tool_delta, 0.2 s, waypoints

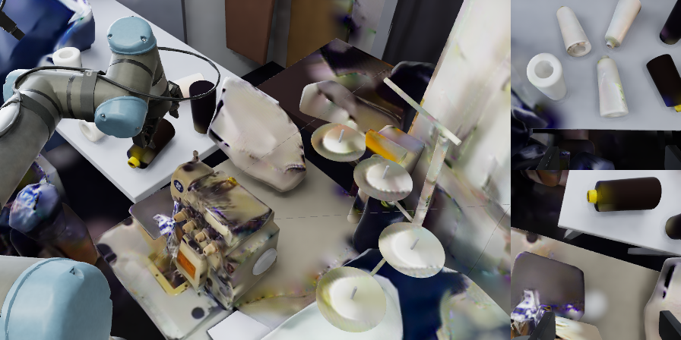R -175 691 738, 2 95 30, 49 -28 83, 88. L -567 599 980, 32 89 32, 74 -3 -67, 87. Camera 1014, 4 74 67, 100 -5 0

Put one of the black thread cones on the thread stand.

R544516544503499457500
